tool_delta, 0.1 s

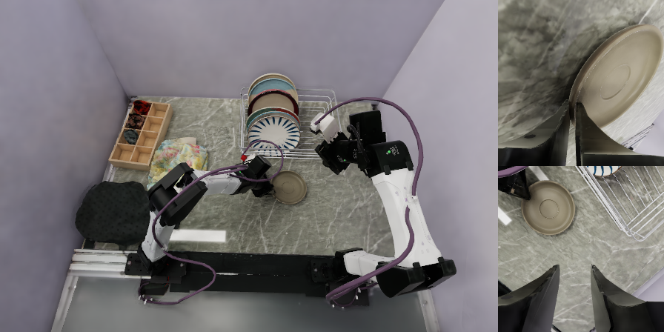R 243 692 399, -36 77 52, 64 -21 74, 35. L 100 969 410, 47 82 33, 78 -56 28, 9. Camera 985, 1 88 47, 100 -2 0

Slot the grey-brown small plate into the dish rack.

R500500500500500500501 L505525473498503501491
